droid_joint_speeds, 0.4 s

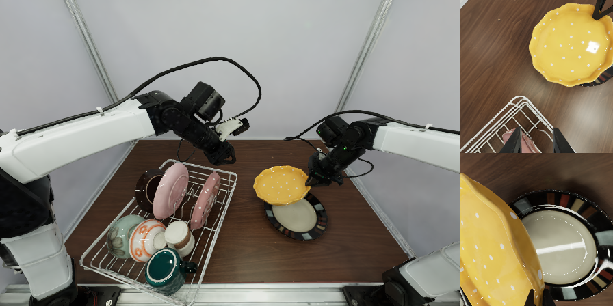R joints 19 88 72 -62 -14 40, 285 -262 142, 13 29 -95, -32 -89 -32, 5. L joints -52 108 111 -54 6 8, 296 5 251, 30 -55 -78, -88 -48 0, 26. Camera -87 6 582, 77 0 -63, 0 -100 0

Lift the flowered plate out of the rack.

[-0.27, -0.11, -0.30, 0.15, -0.24, -0.31, 1.00, 0.37, -0.15, -0.03, -0.30, 0.40, -0.08, 0.72]
